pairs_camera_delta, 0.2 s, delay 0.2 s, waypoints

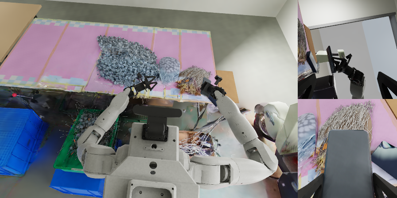R 421 -87 1318, -6 -27 96, 87 45 18, 70. L 44 -133 1297, 91 -42 -1, -16 -33 -93, 89. Camera 1214, 2 -54 -84

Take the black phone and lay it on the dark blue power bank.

R: position x=+87 y=+22 z=+39 rotation rx=-6.2 ry=+20.0 rz=-1.8 grip=-40 | L: position x=-28 y=+11 z=-7 rotation rx=-0.3 ry=+0.2 rz=+0.0 grip=+1
